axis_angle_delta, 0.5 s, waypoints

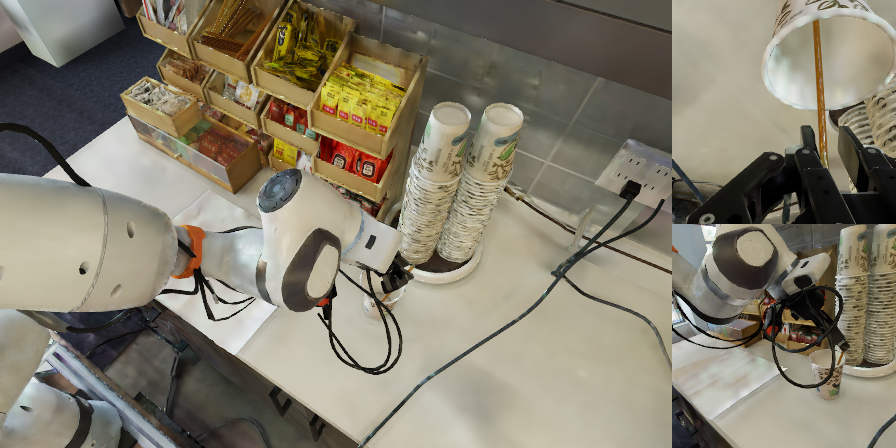R 550 -363 148, 41 -42 -81, 72 70 1, 25. Camera 170 -472 836, 47 32 -82, 57 -83 0

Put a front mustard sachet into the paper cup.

position: -0.7 3.5 7.4; rotation: -0.23 -0.52 0.82 5.9; gripper: 4.3
